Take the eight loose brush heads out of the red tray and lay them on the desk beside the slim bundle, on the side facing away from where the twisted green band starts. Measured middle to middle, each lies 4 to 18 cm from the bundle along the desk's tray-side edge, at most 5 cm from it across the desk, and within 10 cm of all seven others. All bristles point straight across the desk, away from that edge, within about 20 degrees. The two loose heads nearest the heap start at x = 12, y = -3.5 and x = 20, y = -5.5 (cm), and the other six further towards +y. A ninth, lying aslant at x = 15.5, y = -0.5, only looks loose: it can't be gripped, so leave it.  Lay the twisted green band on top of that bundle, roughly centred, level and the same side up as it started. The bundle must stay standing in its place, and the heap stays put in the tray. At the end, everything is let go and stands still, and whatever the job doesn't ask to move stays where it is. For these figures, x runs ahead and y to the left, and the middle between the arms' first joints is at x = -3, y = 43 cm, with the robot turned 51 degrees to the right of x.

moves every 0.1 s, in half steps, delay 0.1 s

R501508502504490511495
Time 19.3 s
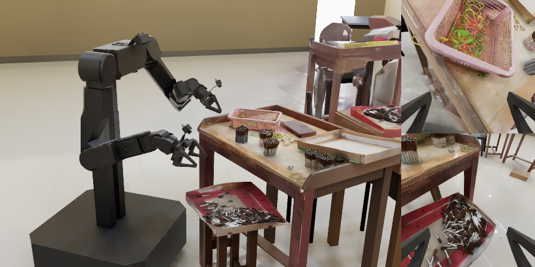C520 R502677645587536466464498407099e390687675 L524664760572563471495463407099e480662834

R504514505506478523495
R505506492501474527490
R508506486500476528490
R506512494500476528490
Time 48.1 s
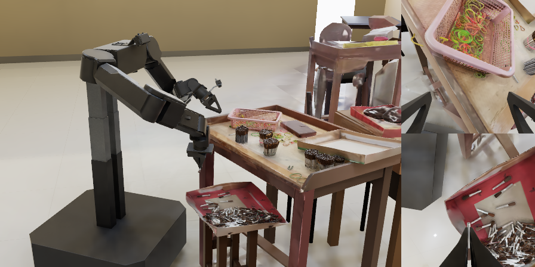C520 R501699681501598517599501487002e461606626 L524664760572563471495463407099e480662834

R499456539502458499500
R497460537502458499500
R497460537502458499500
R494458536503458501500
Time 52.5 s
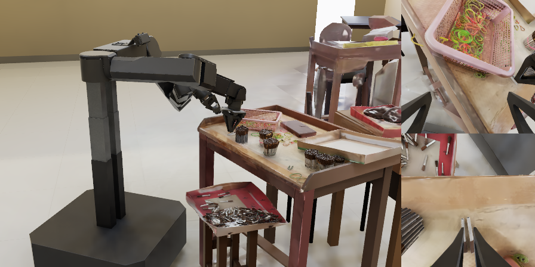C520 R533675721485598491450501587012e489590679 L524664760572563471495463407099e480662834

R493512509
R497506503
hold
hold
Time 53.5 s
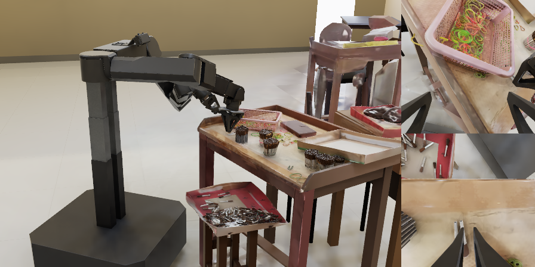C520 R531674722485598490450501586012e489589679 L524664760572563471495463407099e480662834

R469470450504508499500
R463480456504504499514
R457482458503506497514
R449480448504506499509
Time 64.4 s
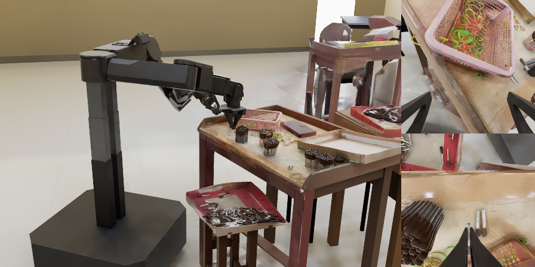C520 R536670716500600500450500587002e486591664 L524664760572563471495463407099e480662834

R499530504
R502524510
R498524511
R493530511
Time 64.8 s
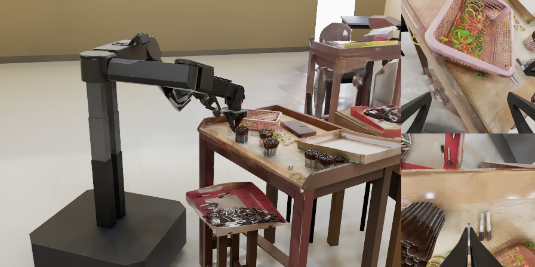C520 R538673716500600499451501587002e487591666 L524664760572563471495463407099e480662834

R493530509
R493528509
R493522509
R495518508
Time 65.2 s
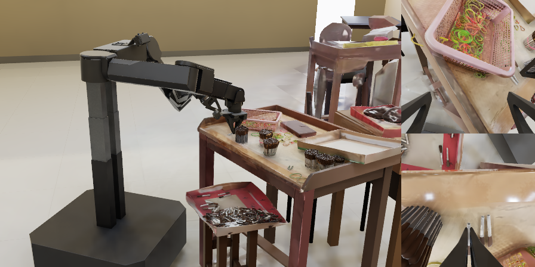C520 R538675716500600499451500587002e487593667 L524664760572563471495463407099e480662834

R495516508501498502509
R495516508501498502509
R492516507499498503507
R494516506
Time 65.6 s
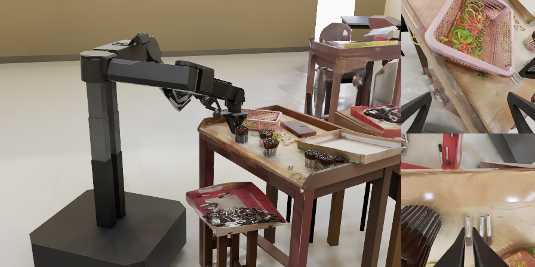C520 R538675716500600500450500587010e487593667 L524664760572563471495463407099e480662834

R495514508
R498506505
hold
hold
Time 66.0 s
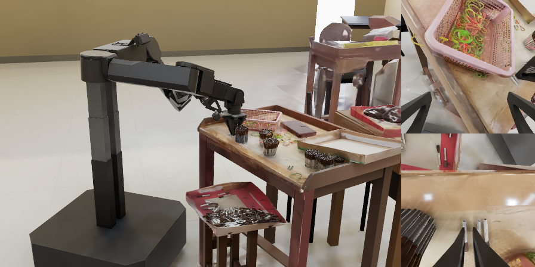C520 R537677717499600499450500587010e487593667 L524664760572563471495463407099e480662834

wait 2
R494480496
R490458491
R471452472502500499500
R459452451
R458468449502504499500
R453478458502502499514
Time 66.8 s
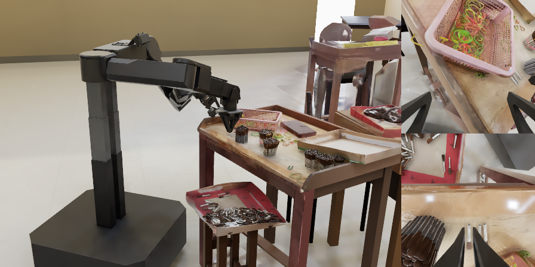C520 R531672711499600498451501587010e484589661 L524664760572563471495463407099e480662834

R447482460502500499514
R437482451503500501508
R462486454
R460488459
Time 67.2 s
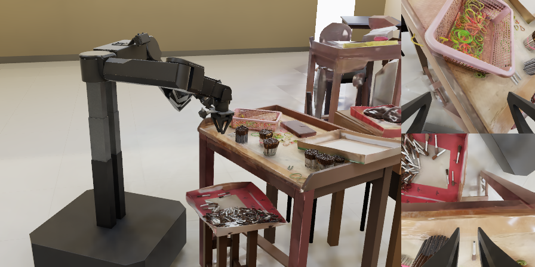C520 R522670703499600499452500588023e479587650 L524664760572563471495463407099e480662834

R453488460
R438486446500500500500
R459488451
R462494459
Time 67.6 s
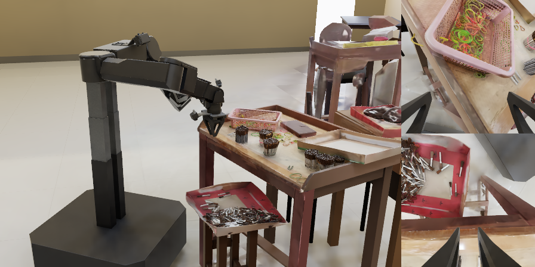C520 R513670695498600500453499588023e473585641 L524664760572563471495463407099e480662834

R458498456499502498500
R442502440
R463498450
R469512462
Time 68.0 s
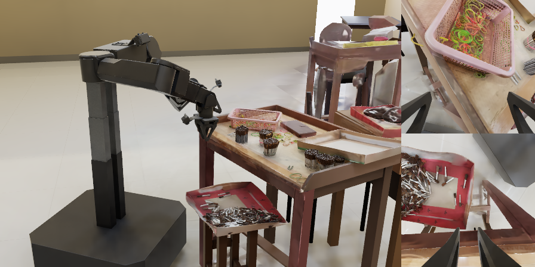C520 R505672687498600499454500589023e467585633 L524664760572563471495463407099e480662834

R474526463501500497500
R461542450e459538453
R467534457501506502500e463540458
R475544477504506505500
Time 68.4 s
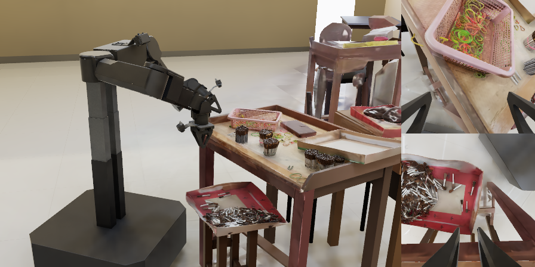C520 R501678679500600498455502589023e462589628 L524664760572563471495463407099e480662834

R495546485
R497564475500504500500
R493550475499506503500e487546488
R499550479e488550490
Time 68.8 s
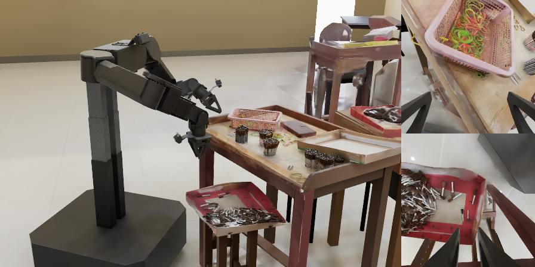C520 R499688676500600499455501589023e461597625 L524664760572563471495463407099e480662834

R508556482504506499500
R513568472499510498500
R509546478498506501500
R508548480
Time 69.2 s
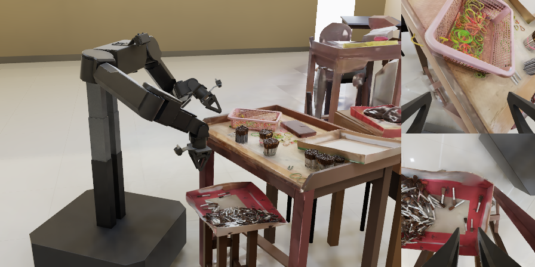C520 R500700672499600499457500590023e460606625 L524664760572563471495463407099e480662834

R512558485499502498500e496548506
R508574482500506500500e496562508
R505574485503508503500
R517558481
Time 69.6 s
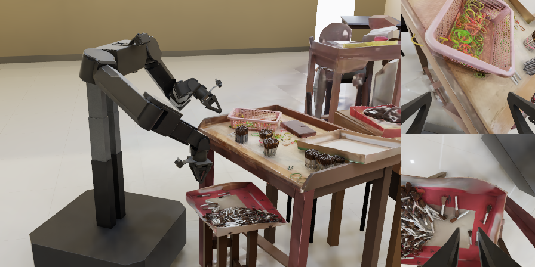C520 R500713669499600500458500591023e460615626 L524664760572563471495463407099e480662834

R522544485
R509526490
R507522491e494524502
R508522493e492524503
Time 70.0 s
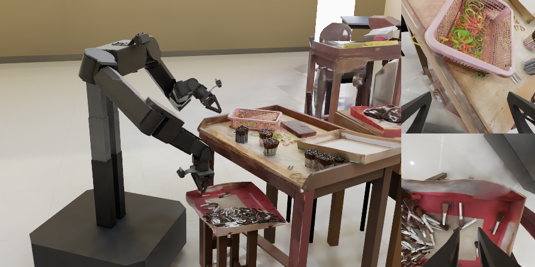C520 R503721667499600499459501591023e461620629 L524664760572563471495463407099e480662834

R504526494
R507518495
R512510498
R510510498
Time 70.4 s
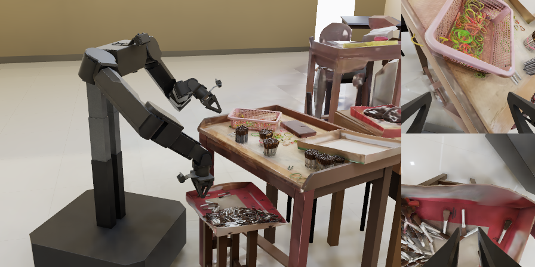C520 R503726666498600499459500591023e460624629 L524664760572563471495463407099e480662834

R508512497
R506512498
R506512498
R504506501
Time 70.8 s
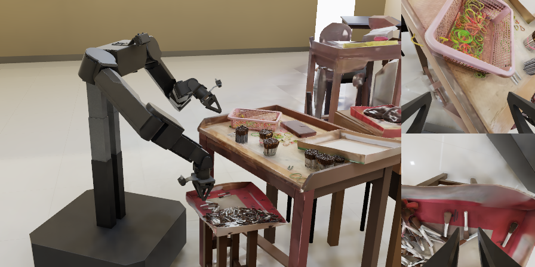C520 R503728665499600499460500591023e460625630 L524664760572563471495463407099e480662834

R504502501
R504498501
R504498501
R503498503
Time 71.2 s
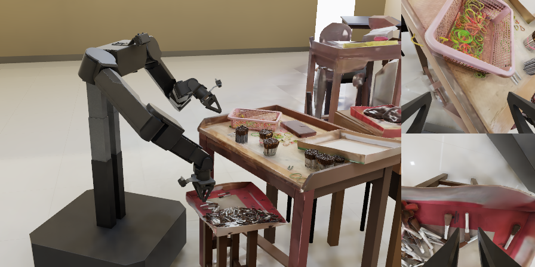C520 R503729665499600499460500592023e460626631 L524664760572563471495463407099e480662834

R503496503
R503498503
R503498503
R503498501
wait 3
R502512499
R504524499
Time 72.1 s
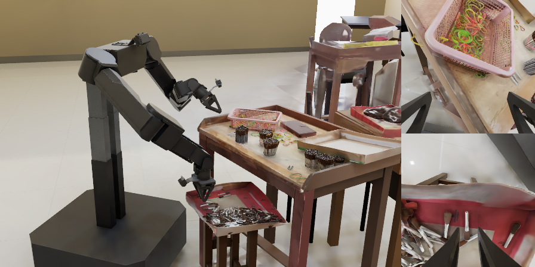C520 R504729665499600499460500591023e461626631 L524664760572563471495463407099e480662834

R503530497
R501528496
R500520494
R498516494
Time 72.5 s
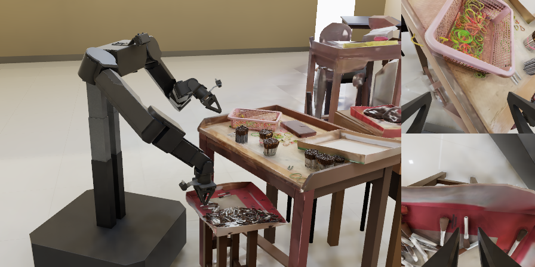C520 R505733665499600500460500591023e461629633 L524664760572563471495463407099e480662834

R499512496
R497512497
R497508497498500501495
R497506497498500501495
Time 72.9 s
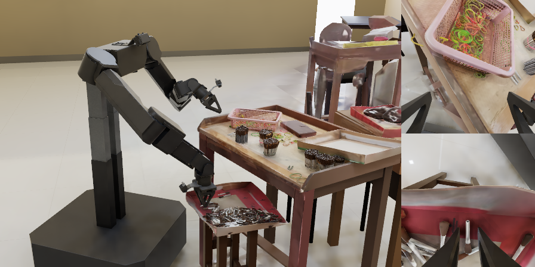C520 R505735665500600500460500592022e462630634 L524664760572563471495463407099e480662834

R497506499500500500490
R496506499500500500491
R495506498499500503492
R493506498499500503495
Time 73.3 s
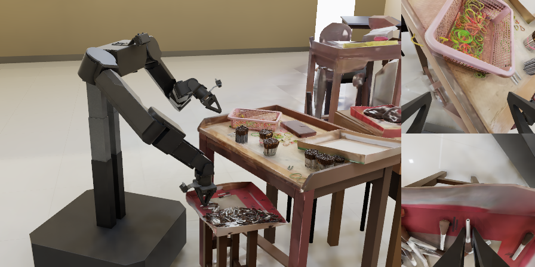C520 R505735665500600500460500592008e462630634 L524664760572563471495463407099e480662834

R494506496498500501495
R494504496
R492506496
R494504496
R494486496499500503505
R494468496
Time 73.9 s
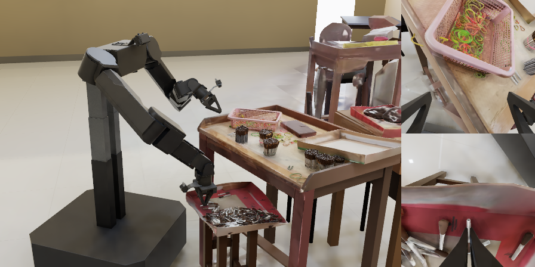C520 R505735665500600500460500591002e462630634 L524664760572563471495463407099e480662834

R496442501500486500500e489464470
R505418502503474497500e489446464
R515432495502486495500
R521458492500496494500
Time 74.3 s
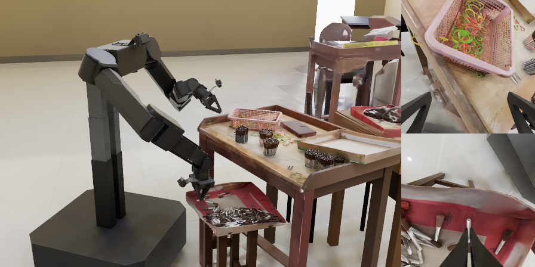C520 R502728666497600499450499587002e461627631 L524664760572563471495463407099e480662834

R510482498
R508486499
R508486497
R508486497
R505488496
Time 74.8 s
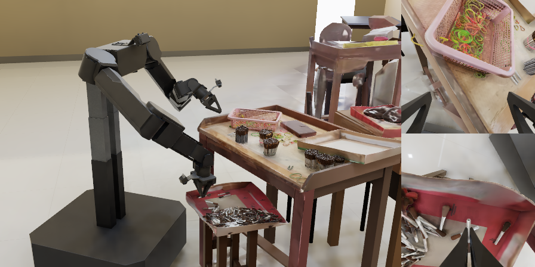C520 R503726667498600499449500586002e461624630 L524664760572563471495463407099e480662834

R506490494
R509492495
R508494497
R504496499
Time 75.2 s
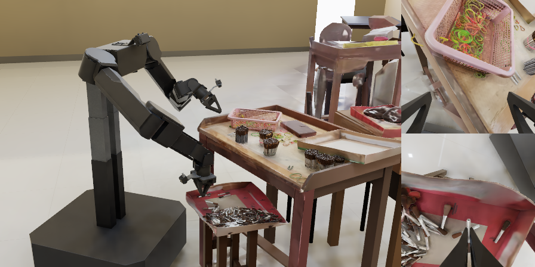C520 R504725666499600499449500586002e460623630 L524664760572563471495463407099e480662834

hold
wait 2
R498474507
R495448515
R490426536
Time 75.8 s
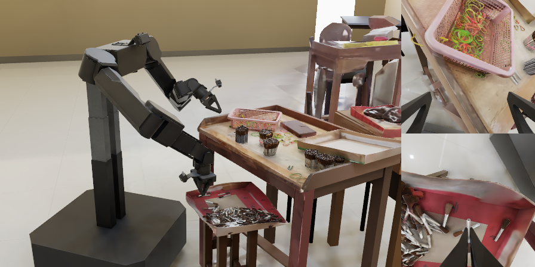C520 R504722666499600498450501586002e460622629 L524664760572563471495463407099e480662834

R483422553
R472418574506496500500
R470414581506496500500
R469410584504496501500
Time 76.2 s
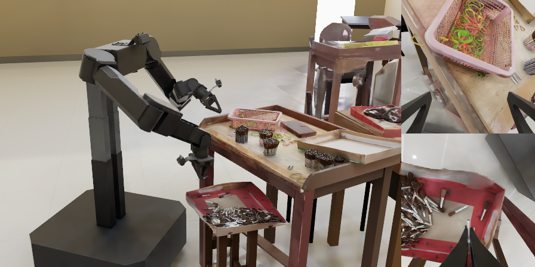C520 R501706674500600497451502587002e460614626 L524664760572563471495463407099e480662834

R469410584504494501500
R467410591505492502500
R469410596504492501500
R475410601506490498500
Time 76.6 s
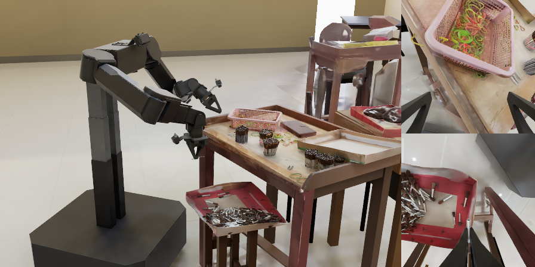C520 R496689685499600497453502588002e462607627 L524664760572563471495463407099e480662834

R476412598506490500500
R498420601504492501500
R519428604502492499500e568440582
R542456591502494499500e563446586
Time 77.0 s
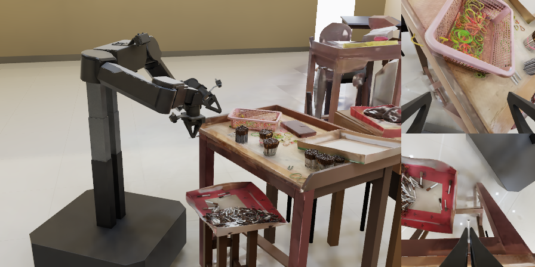C520 R493672703498600499451500587002e470601635 L524664760572563471495463407099e480662834

R561478563499496496500
R561502544
R560512542e533488560
R561516550e535486568
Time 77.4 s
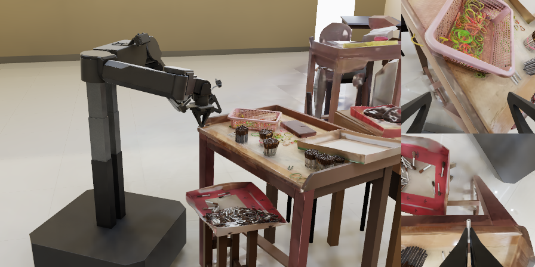C520 R503667714500600500449500586002e478594647 L524664760572563471495463407099e480662834

R553512534
R545518524
R535524519
R530528523
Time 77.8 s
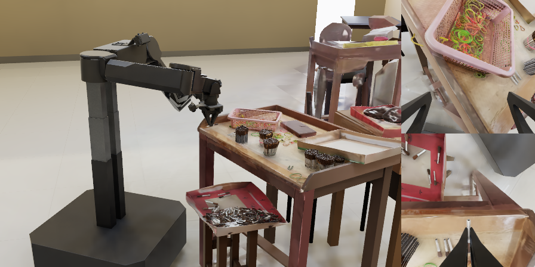C520 R513668720501600500449500586002e483592655 L524664760572563471495463407099e480662834

R514526520e515502535
R503532514e512504527
R501530508
R505524509
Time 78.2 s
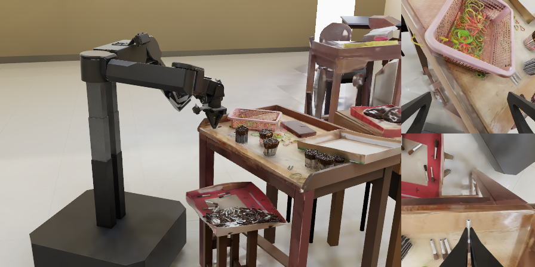C520 R517672723500600500450500587002e484593660 L524664760572563471495463407099e480662834

R502526510
R498526511
R493528511
R493530511
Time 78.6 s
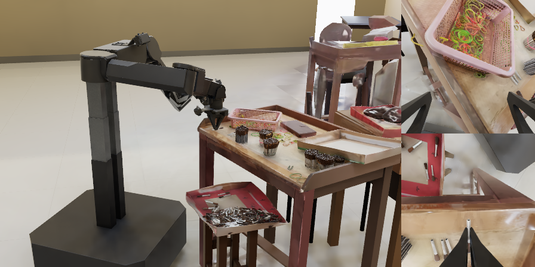C520 R518673723500600500450500587002e485594661 L524664760572563471495463407099e480662834

R493530509
R493524509
R493518509
R493514511498498501514
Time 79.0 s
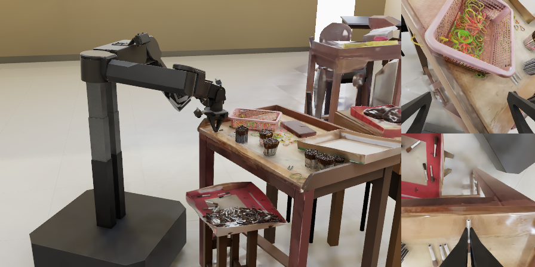C520 R518675723500600500450500587002e485595661 L524664760572563471495463407099e480662834

R493514511498498501509
R493512509501498502505
R497506503
hold
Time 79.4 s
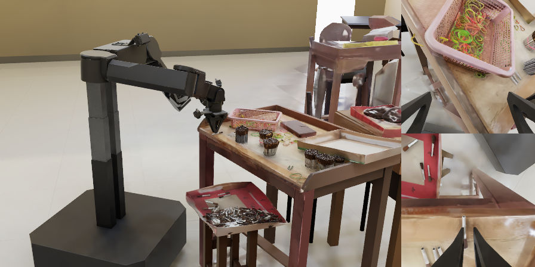C520 R517677724500600500449500586011e486595662 L524664760572563471495463407099e480662834

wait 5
R497478492
R493456488498502501500
R478450470500504500500
R471450451502508495500
R467468450502506499500
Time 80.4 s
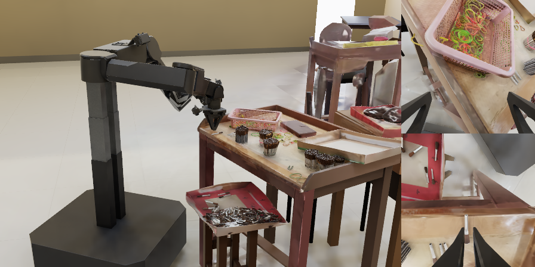C520 R515672721499600498452501588011e484593659 L524664760572563471495463407099e480662834

R461482452502502499509
R461488450501504497509
R452492439500504500506e464480441
R471492455e475480460
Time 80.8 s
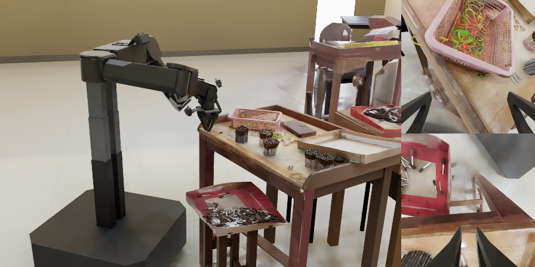C520 R508671711499600500456500590018e479591649 L524664760572563471495463407099e480662834

R478510463500502500500
R480530463501504497500
R470548447500508500500
R474538458499506504500
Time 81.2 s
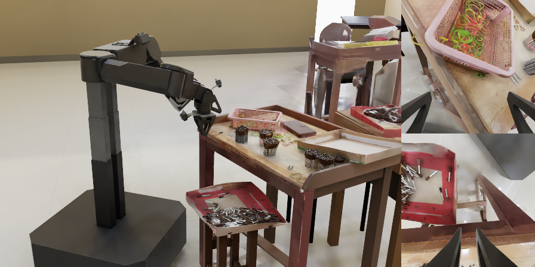C520 R504675702501600500459501591019e475592642 L524664760572563471495463407099e480662834

R485542476499504503500
R499552481499504498500
R496572476501506502500
R496552478501506502500
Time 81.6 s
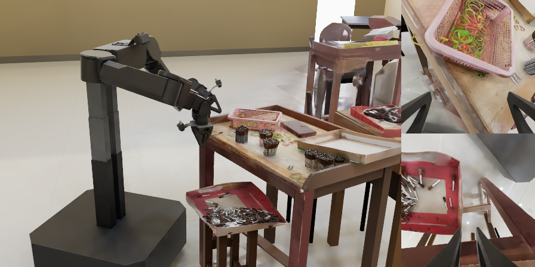C520 R502685698500600500462500593019e473598639 L524664760572563471495463407099e480662834

R506548475498508501500
R511556479499508498500
R509574478498510501500
R501554485499506503500
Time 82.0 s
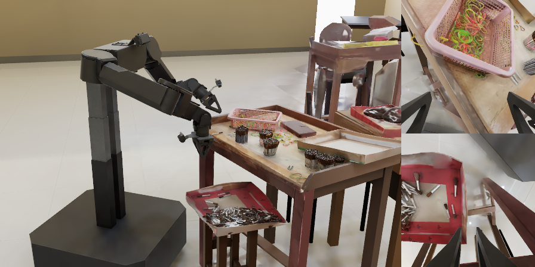C520 R503696694500600500467500594019e473605639 L524664760572563471495463407099e480662834

R509548484500506500500
R514556486501506497500
R510574479498510501500
R502548489499506503500
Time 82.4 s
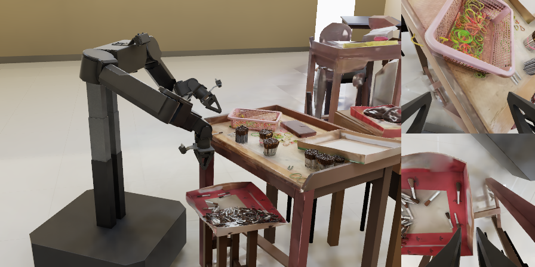C520 R504708691500600500471500596019e472613639 L524664760572563471495463407099e480662834

R510542492500504500500e493540505
R517542494501504497500e492542507
R508554493500508500500
R504530499
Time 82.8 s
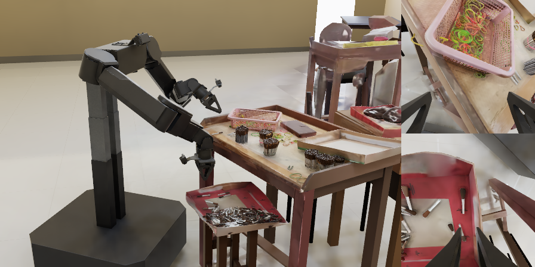C520 R505718688499600499475500597019e470621640 L524664760572563471495463407099e480662834

R511518502
R511518502
R508526497
R504524499
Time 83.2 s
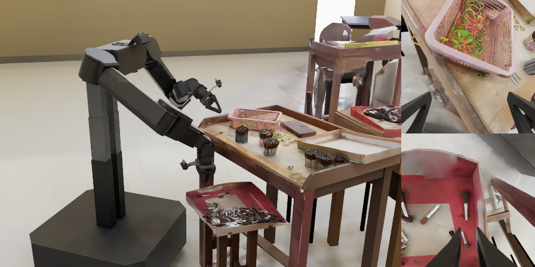C520 R506723687499600499476500597019e470625641 L524664760572563471495463407099e480662834

R504516501
R505512502e494518502
R505512502e494518502
R502514506
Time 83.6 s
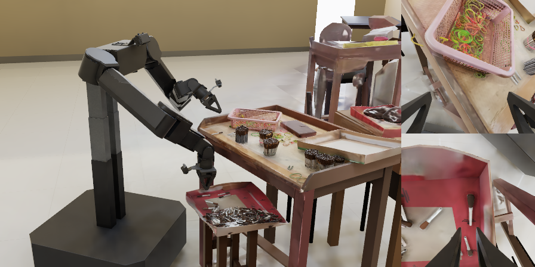C520 R507727685500600498475502597019e470628642 L524664760572563471495463407099e480662834

R507510502
R510504503
R507500508
R506496511
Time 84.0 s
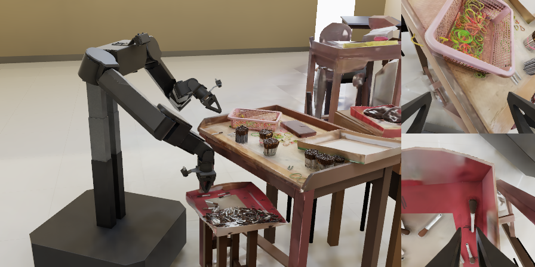C520 R506729684499600498476501597019e469630642 L524664760572563471495463407099e480662834

R506496511
R506496511
R505496509
R504498505
hold
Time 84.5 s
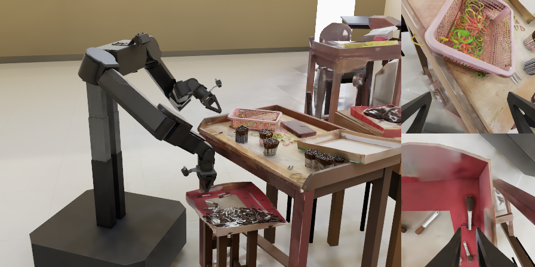C520 R507729685499600499476501597019e469630643 L524664760572563471495463407099e480662834

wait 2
R500512500
R499524498
R499528496
R499526496
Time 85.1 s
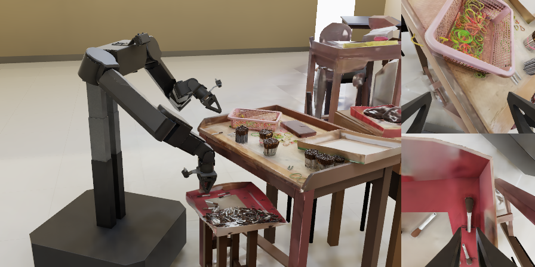C520 R507731686500600500475500597019e469631644 L524664760572563471495463407099e480662834

R501520496
R499516496
R499512496
R499510496
